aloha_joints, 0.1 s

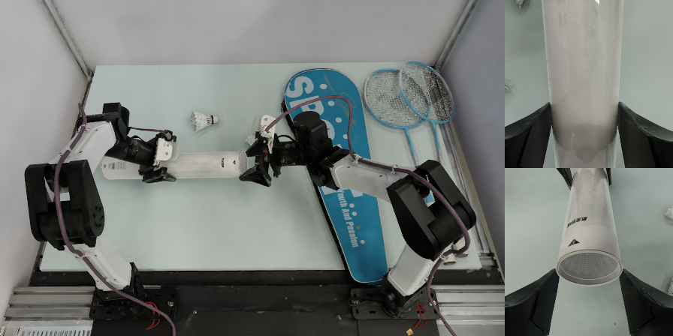R joints 34 98 54 21 -46 -15, 302 39 145, 13 95 -27, 99 -14 -2, 64. L joints 5 99 68 -57 50 104, 327 227 99, 10 -76 -64, -97 7 -23, 63. Camera -183 3 947, 51 2 -86, 0 -100 -2
[0.094, 1.726, 1.187, -0.990, 0.870, 1.812, 0.74, 0.591, 1.707, 0.936, 0.365, -0.801, -0.268, 0.75]

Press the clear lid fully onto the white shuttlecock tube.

[0.090, 1.717, 1.175, -0.986, 0.903, 1.812, 0.56, 0.597, 1.711, 0.938, 0.368, -0.808, -0.271, 0.59]
